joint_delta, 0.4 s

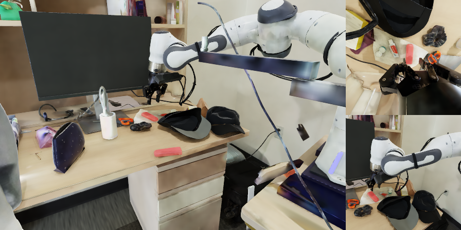R joints -27 72 63 -72 -72 119 42, 784 141 109, 22 0 -98, 1 100 0, 50. Camera -75 752 446, 70 -61 -37, -65 -76 0

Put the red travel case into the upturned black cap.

R543542479573520483463501
